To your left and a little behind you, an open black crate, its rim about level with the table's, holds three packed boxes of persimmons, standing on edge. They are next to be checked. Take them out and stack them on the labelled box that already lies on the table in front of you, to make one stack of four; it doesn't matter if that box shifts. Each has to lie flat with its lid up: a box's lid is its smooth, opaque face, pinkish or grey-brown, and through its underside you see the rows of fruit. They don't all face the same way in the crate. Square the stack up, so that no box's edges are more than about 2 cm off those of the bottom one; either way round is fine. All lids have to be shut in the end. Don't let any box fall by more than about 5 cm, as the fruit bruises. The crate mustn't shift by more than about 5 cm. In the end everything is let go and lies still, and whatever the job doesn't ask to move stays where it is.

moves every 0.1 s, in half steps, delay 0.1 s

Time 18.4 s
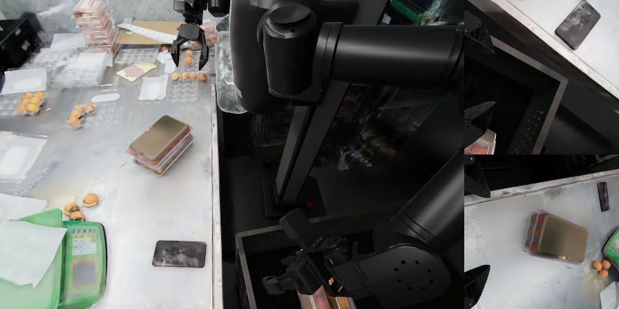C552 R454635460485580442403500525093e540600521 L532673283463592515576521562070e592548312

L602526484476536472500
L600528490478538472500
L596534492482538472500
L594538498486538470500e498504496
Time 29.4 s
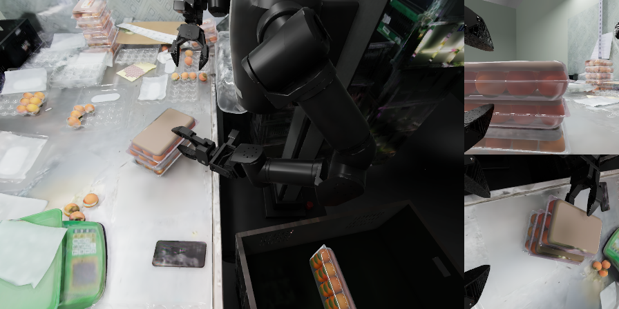C552 R454635460485580442403500525093e540600521 L447657391412499548500600501077e571612330

L552488472
L532464484
L512444496
L486450510e500492484
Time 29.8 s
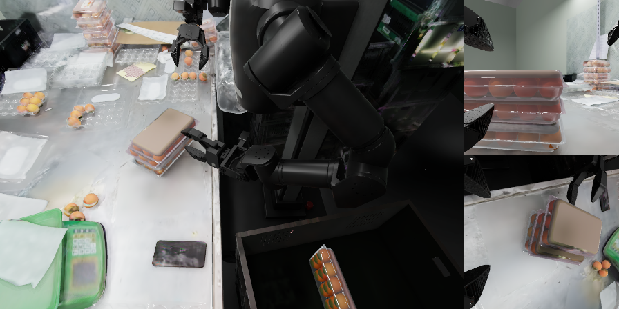C552 R454635460485580442403500525093e540600521 L455652387412500548500600500077e577606326

L470472516e484512494
L460486524
L456490524
L462494522
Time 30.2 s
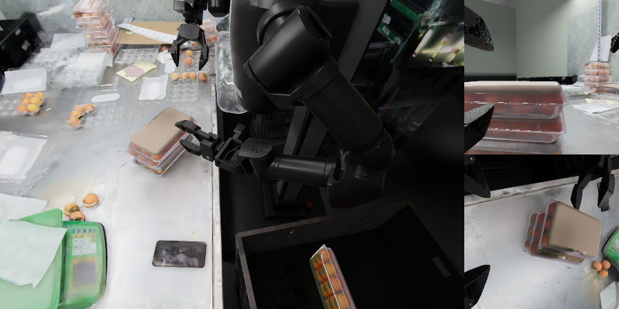C552 R454635460485580442403500525093e540600521 L449648390412500548500600500077e576607325

L470496518
L484498510
L494498504
hold
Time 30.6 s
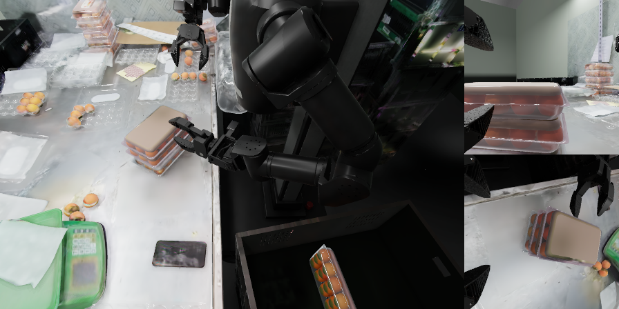C552 R454635460485580442403500525093e540600521 L445647392412500547500600501077e573610327

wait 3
L518498492500502500492
L536498482500502500492
L558494452498498498494
L570488430498496496500
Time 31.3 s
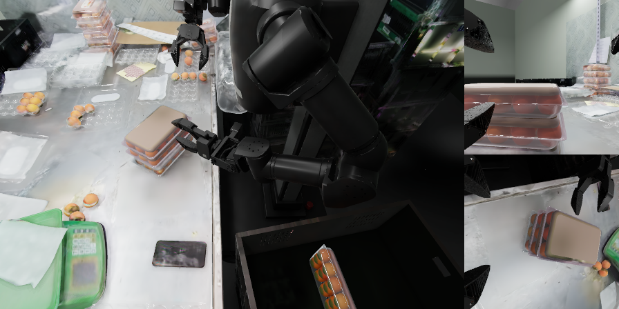C552 R454635460485580442403500525093e540600521 L449647390412499548500600501071e575607325

L556490398494492490500
L540494376492488484500
L524498364490486484500
L520504362490486482500
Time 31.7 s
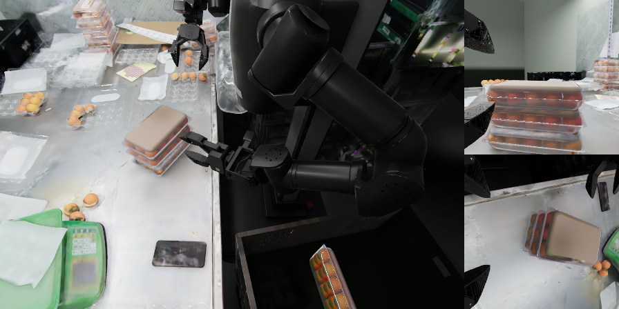C552 R454635460485580442403500525093e540600521 L459645369410507542507600499070e583591315

L520510362492484478500
L522514364492484476500
L530518368492484476500
L536520370492484474500
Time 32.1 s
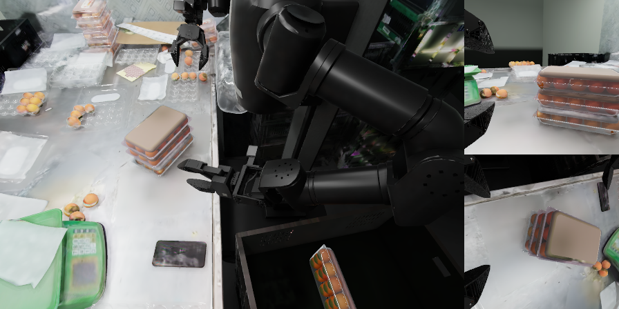C552 R454635460485580442403500525093e540600521 L463647342408523530523597497070e586575307

L548526374494486470500e502418478
L556528376496486470500e500420482
L572530384496486466500
L584530390496486464500
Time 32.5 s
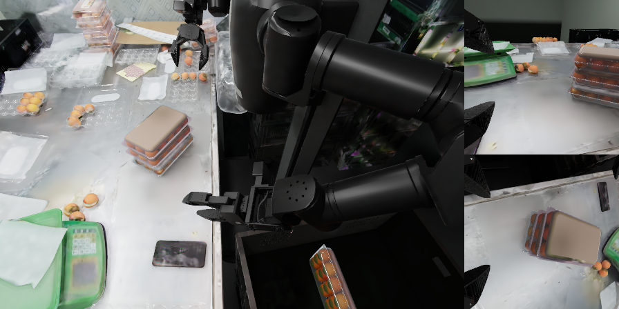C552 R454635460485580442403500525093e540600521 L473652317412543520543590499070e586560303

L596530400496486464500
L604530408496486464500
L616528422498488462500
L620526430498490462500
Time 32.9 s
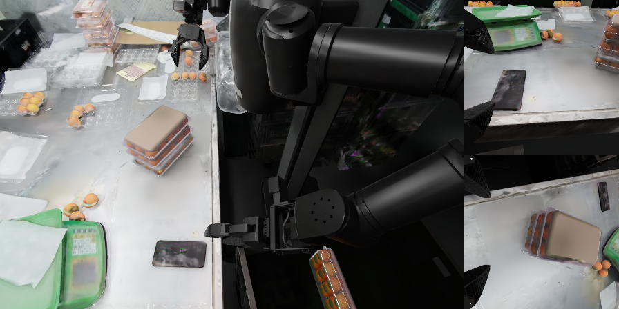C552 R454635460485580442403500525093e540600521 L492659299424564511565576503070e587546304

L626524440498490462500e502450516
L630522448498490462500e502456518
L632520458500490464500
L634520464500492464500
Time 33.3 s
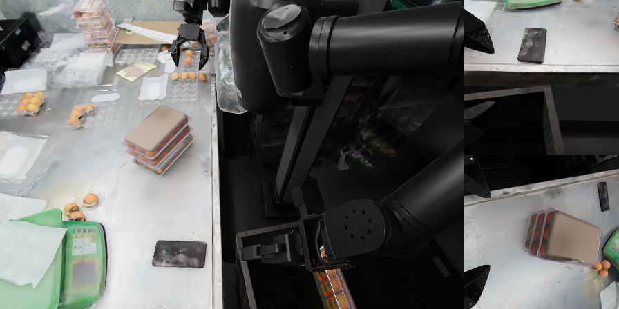C552 R454635460485580442403500525093e540600521 L517664288443582507582557508070e587536307

L638520472498492464500
L638518476498494464500
L640520484498494464500
L640522488498494462500e504490512
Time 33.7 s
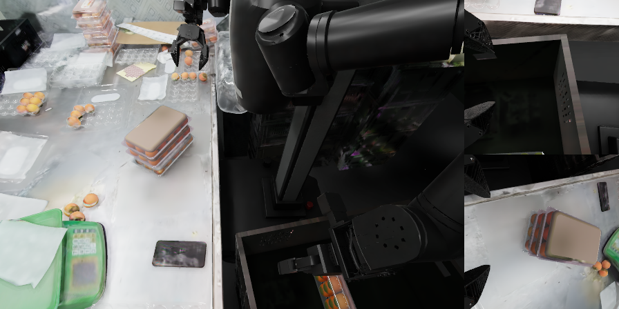C552 R454635460485580442403500525093e540600521 L544668283464593504593535512070e585530308

L638528494498494464500e510502512
L632532494496494468500
L622554500496494470500
L612572504498494470500
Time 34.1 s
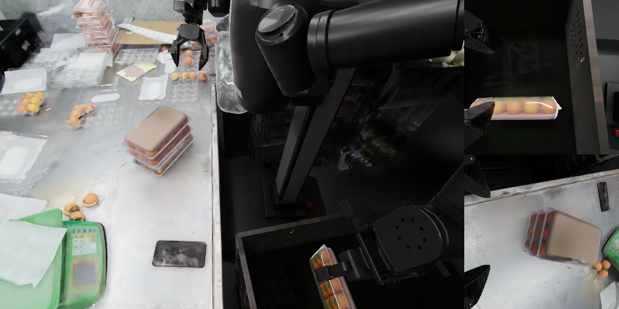C552 R454635460485580442403500525093e540600521 L571674281489599500598511515070e586531309

L566588506500498482500
L528594502500500494500
L504576502
L500556500
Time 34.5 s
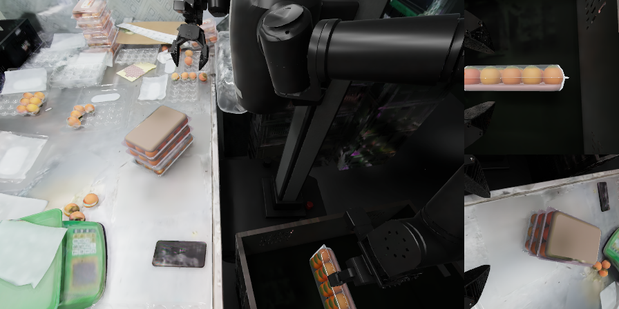C552 R454635460485580442403500525093e540600521 L584691282500600500599500517070e587543306

L498528498
L498510498
hold
hold
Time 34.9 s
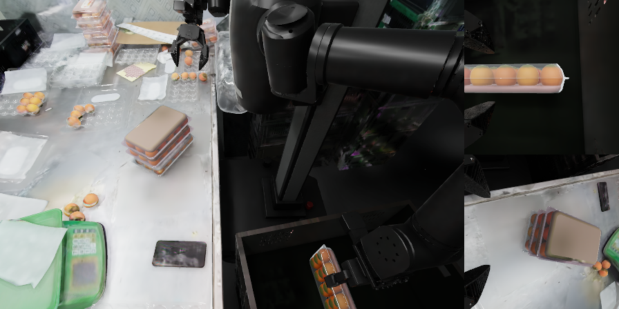C552 R454635460485580442403500525093e540600521 L584696282499600500599501517070e587548304

L500500496
L500500496
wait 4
L502518500
L502538500
L498550502
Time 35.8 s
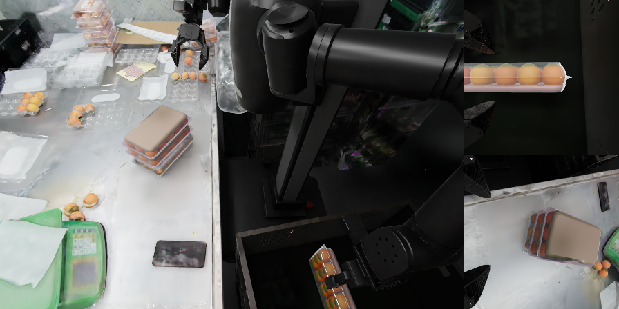C552 R454635460485580442403500525093e540600521 L584698282500600500599500517070e587551304

L498554502
L498550502
L498544502
L498526502
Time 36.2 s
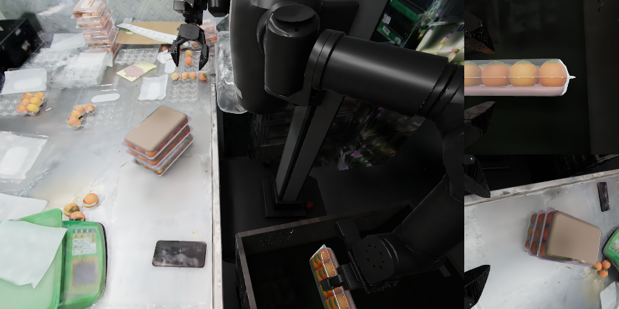C552 R454635460485580442403500525093e540600521 L584708282500600500599500517070e587559303

L498510502
hold
hold
hold
L500500500500502500460
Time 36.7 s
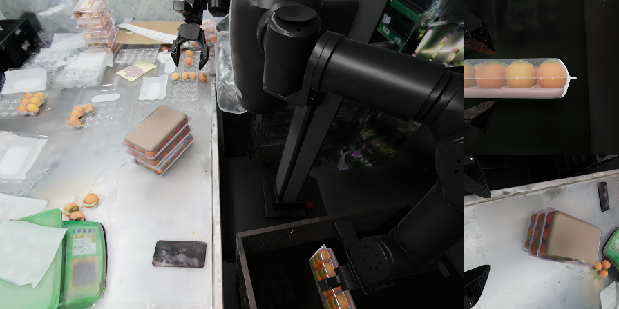C552 R454635460485580442403500525093e540600521 L584710282499600500599501517070e586562303

L500500500500502500460
L500500500500500500460
L498500500500500500460
L500500500500500500460
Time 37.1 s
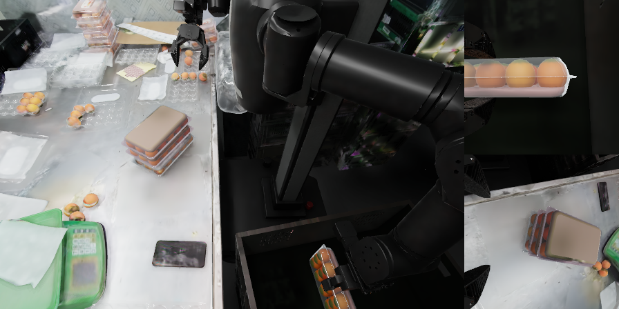C552 R454635460485580442403500525093e540600521 L584710282500600500599501516051e586562303

L500500500500500500460
L500500500500500500460
L500478500
L500456500
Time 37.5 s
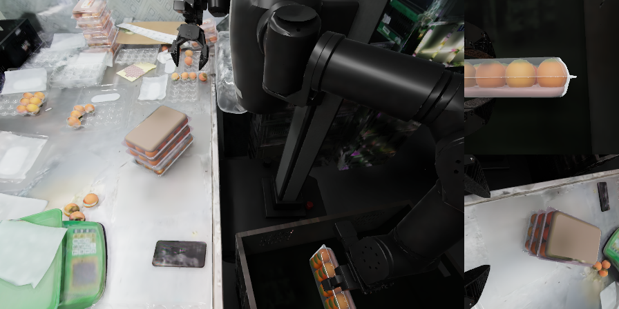C552 R454635460485580442403500525093e540600521 L584710282499600500599501516051e586561303

L504426498
L508406498
L508384498
L506370500
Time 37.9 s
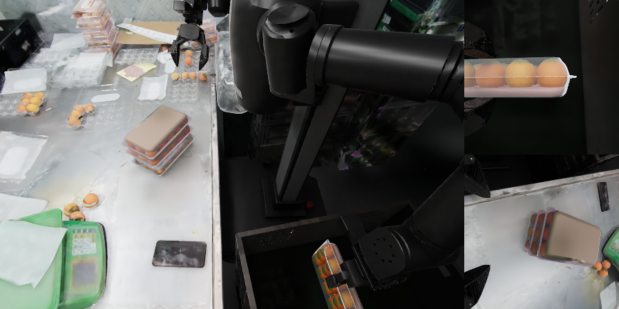C552 R454635460485580442403500525093e540600521 L583695282499600500599501516051e587547305

L506360498
L504358496
L504358492498492496490
L502358490496484492490
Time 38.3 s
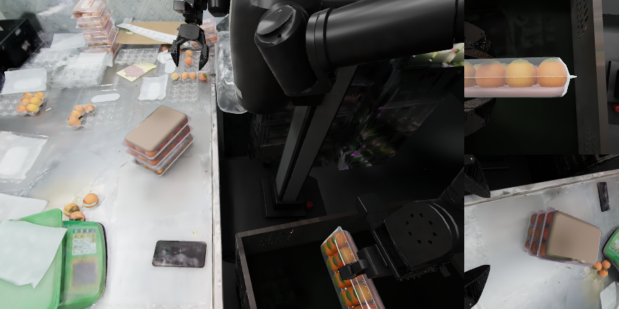C552 R454635460485580442403500525093e540600521 L583668282499600500598501518051e584524311

L496382484494470488490e470410554
L490406480494458486490e470432542
L480434478494454490490
L480448478492454492490
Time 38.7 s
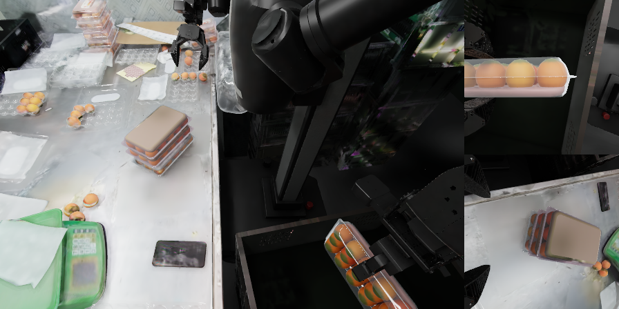C552 R454635460485580442403500525093e540600521 L581647280507600498590495543051e578507320

L474460480492452496490
L468466480494450498490e474472506
L462472480494452500490e474478498
L462476482496454500490
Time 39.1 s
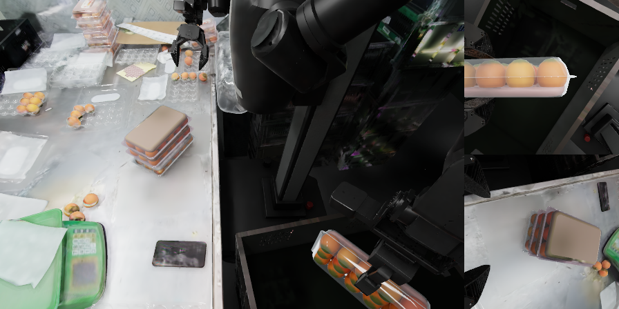C552 R454635460485580442403500525093e540600521 L575640276509600497568496573051e575502323

L452480484498452506490
L446482480498452510490
L440484482498454514490
L436486484500456516490e496500496
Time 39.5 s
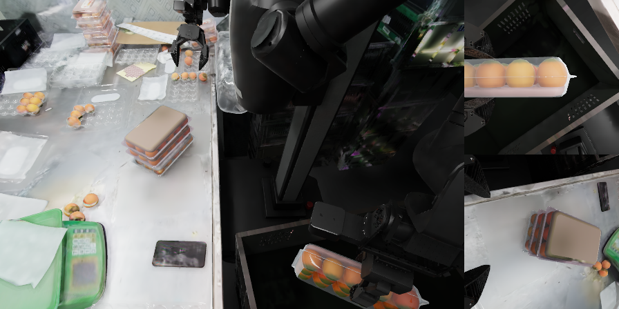C552 R454635460485580442403500525093e540600521 L565637273505600499537499593051e573501322

L430486488506458520490e498502492
L428488488508458522490
L426490490510458524490
L422490494512462526490
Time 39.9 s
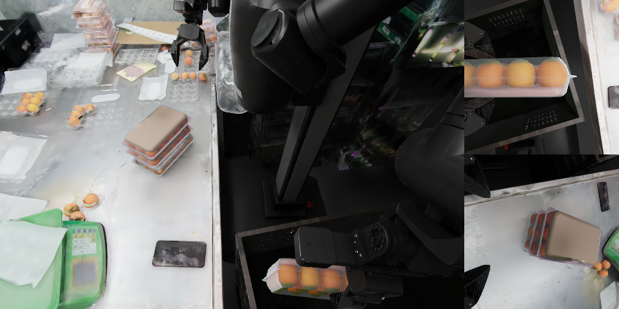C552 R454635460485580442403500525093e540600521 L549635273487599505500495600051e574503321

L416490500516466530490
L416490502518466530490
L414492508522468532490
L414492512524472534490
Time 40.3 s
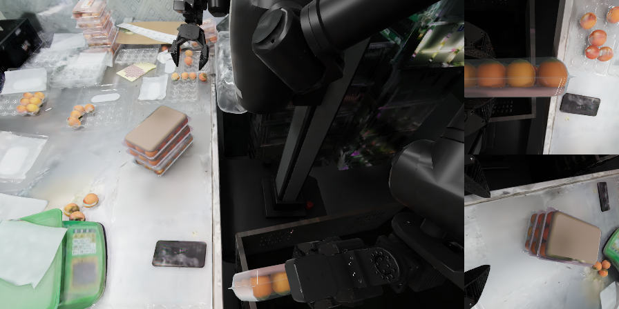C552 R454635460485580442403500525093e540600521 L534633274467594511480481596051e577507318

L412492520526476536490
L412492526528478536490
L410492534530480536490e534562486
L410492538532482538490e536570488
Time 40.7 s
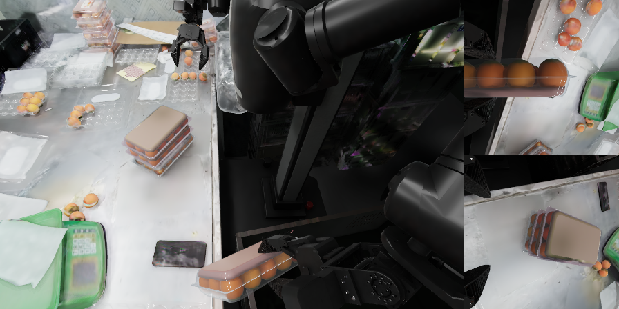C552 R454635460485580442403500525093e540600521 L517632279443580521470457585051e582516315

L406490548534486540490
L408490554534488540490
L408490566534490540490
L408490574536494540490
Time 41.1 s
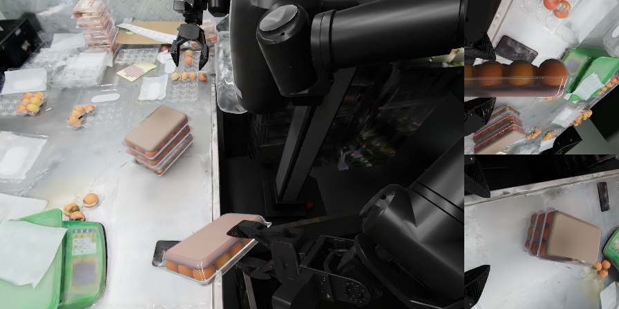C552 R454635460485580442403500525093e540600521 L499631289423556530477431569051e587531311

L406488592538498540490e518604486
L406488602540500540490e514614492
L412486612538502536490
L418486618536504532490
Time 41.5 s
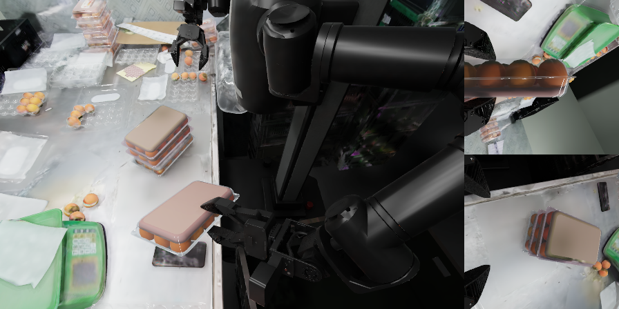C552 R454635460485580442403500525093e540600521 L482631307412526539495412548051e590550308

L428488626534504526490
L434492630532506522490
L444492634528506516490
L450492634526506510490e494590530
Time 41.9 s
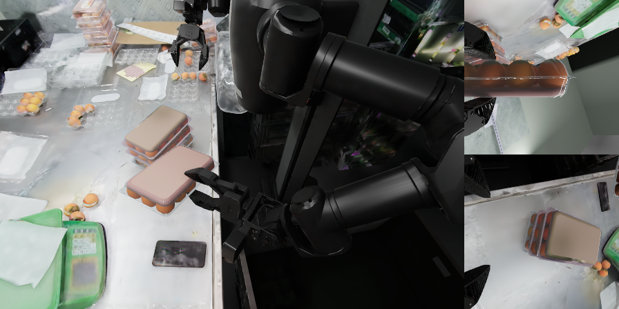C552 R454635460485580442403500525093e540600521 L469631332411504545510404527051e588568308

L460492638526506506490e498584542
L464490636524504502490
L470492636522504496490
L474494636520502492490
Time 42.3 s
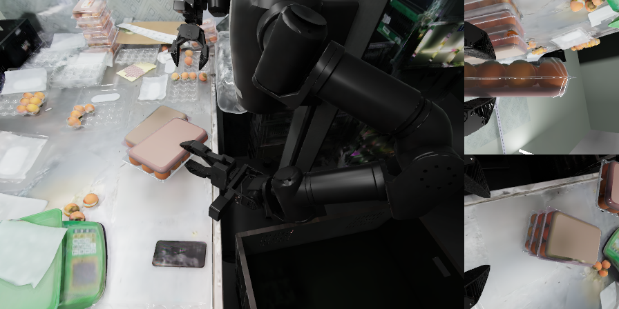C552 R454635460485580442403500525093e540600521 L462634359412498548509401512051e587584315

L478496622518500490490
L478494610516500490490
L476492576510500494490
L476490550508498498490
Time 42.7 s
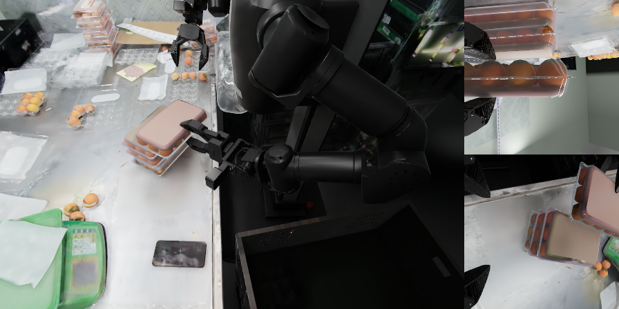C552 R454635460485580442403500525093e540600521 L459637382413502549499400503051e587593324

L482488522
L490488508
L494490498
L496490498
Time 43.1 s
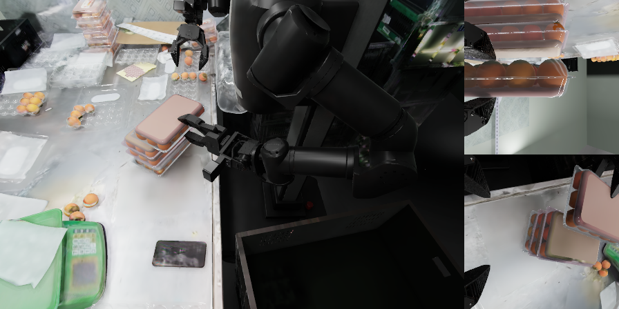C552 R454635460485580442403500525093e540600521 L456637386413502548498400501051e586597328

L496490498
L496490498
L496490500
L496490500
L498492500
L500496500
hold
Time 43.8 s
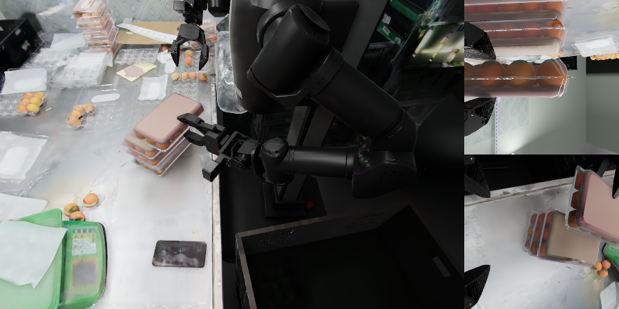C552 R454635460485580442403500525093e540600521 L456635386412501548499400501051e585597328

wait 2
L484508510
L466514518
L452524526
L448528530e452554506
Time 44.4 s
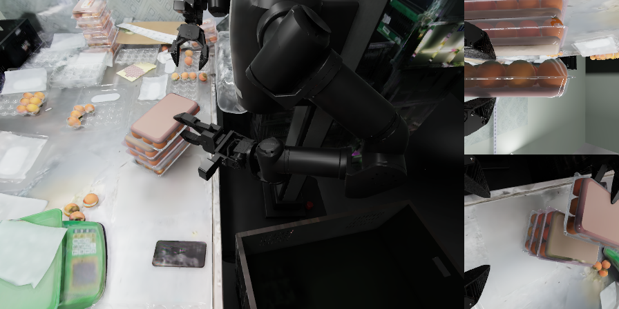C552 R454635460485580442403500525093e540600521 L451637388412501548499400500051e583601329

L464530522e458540496
L482528514
L494528508
L496526504
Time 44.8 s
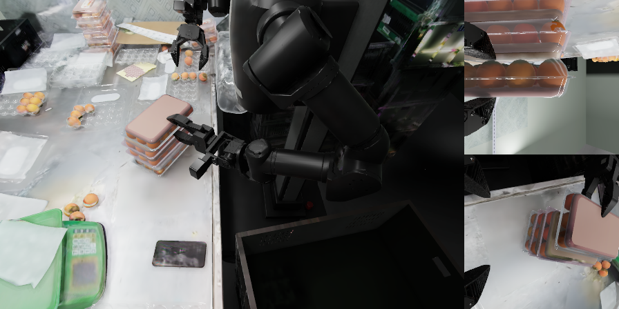C552 R454635460485580442403500525093e540600521 L445642392412501548499400500051e576608330

L498516500e488506490
L500508500e492502488
L500504502
L500504502
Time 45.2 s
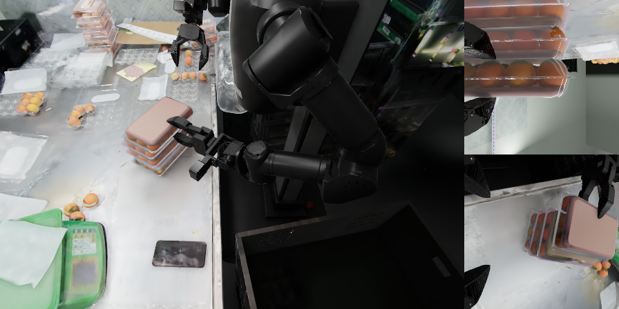C552 R454635460485580442403500525093e540600521 L445644392412501548499400500051e575609329

hold
hold
hold
hold
L500500500500502500527
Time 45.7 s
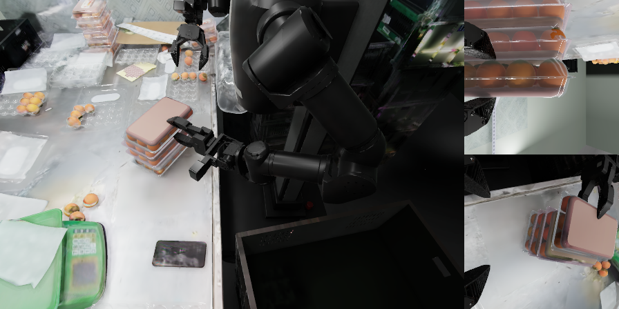C552 R454635460485580442403500525093e540600521 L445644392412501548499400500051e574609329

L500500500500502500527
L500502500500500500524
L502508500500500498511
L504512500
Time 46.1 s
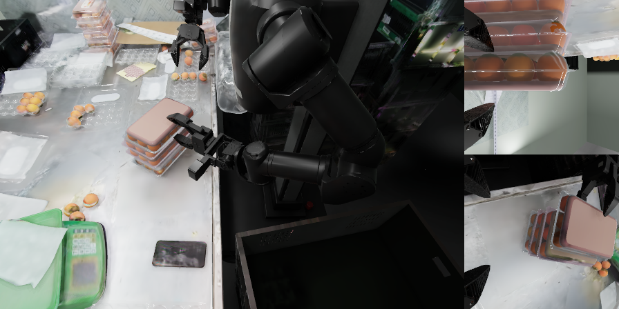C552 R454635460485580442403500525093e540600521 L444643392413499548501400499075e574610329

L504512500
L502510500
L502508500
L522508490
L540508480
L550496472
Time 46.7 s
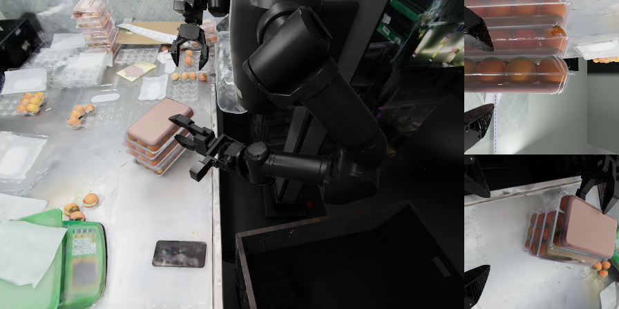C552 R454635460485580442403500525093e540600521 L447644391413500549499400500076e576608328

L550482470
L530460482
L510440494
L484446508
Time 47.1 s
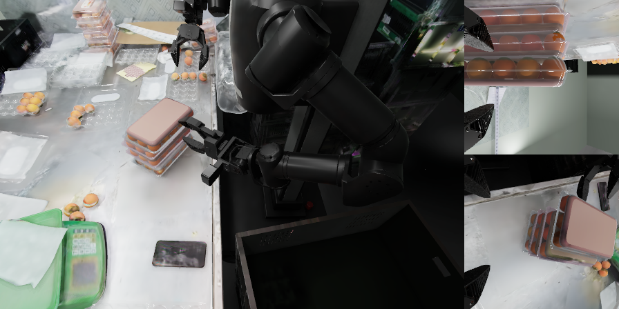C552 R454635460485580442403500525093e540600521 L455641387413501549498400500076e581601324

L470468516
L460480520
L458482522
L464488520
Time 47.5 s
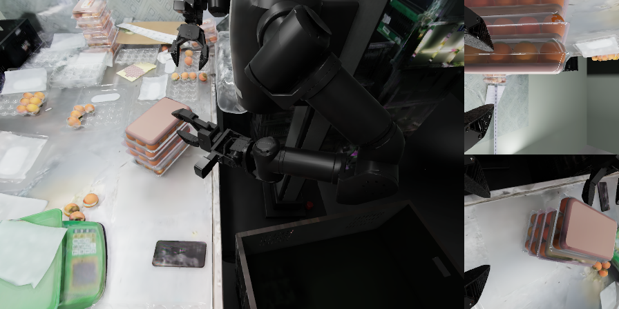C552 R454635460485580442403500525093e540600521 L449636390413502548498400500076e580603325

L470490518
L484492510
L494492504
L498494502
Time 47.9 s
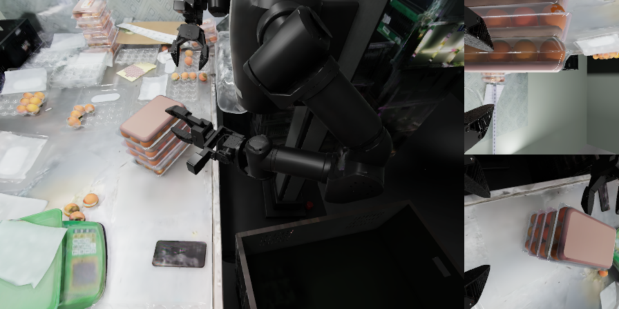C552 R454635460485580442403500525093e540600521 L445635392413501548499400500077e577607327

L498494502
L498494502
L500494502
L500494502
L500496502
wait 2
L516498490
L534498480
L540500450
L536496428
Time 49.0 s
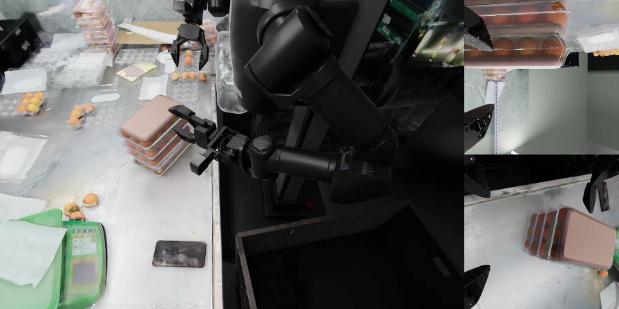C552 R454635460485580442403500525093e540600521 L449634390413499549500400499077e579604325

L514490416
L494486416
L486484432
L492490450
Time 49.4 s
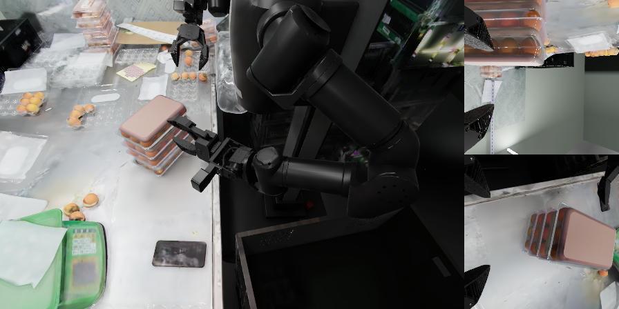C552 R454635460485580442403500525093e540600521 L450630375412500548500400499077e580595315

L498498476
L500504490e504498502
L502504498
L500504496
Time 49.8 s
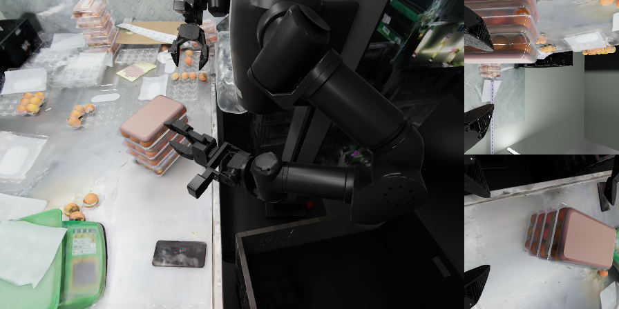C552 R454635460485580442403500525093e540600521 L449629371413499549500400499077e580593312

L500506496
L500506496
L500504496
L500504498
hold
